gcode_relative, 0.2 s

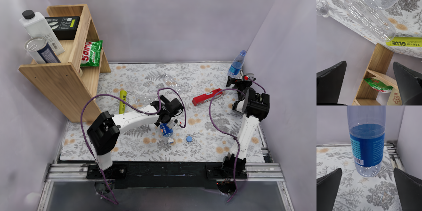R 577 -469 66, 99 -1 15, -1 -100 0, 89. L 321 61 146, 63 15 -76, -61 70 -37, 84. Camera -167 29 961, 51 1 -86, 0 -100 -1

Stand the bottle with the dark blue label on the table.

T1 G91 G1 X0.0 Y0.0 Z0.0 A0.0 B0.0 C0.0 S89.6
T2 G91 G1 X-41.8 Y-27.4 Z-17.9 A2.2 B7.7 C-7.3 S84.6
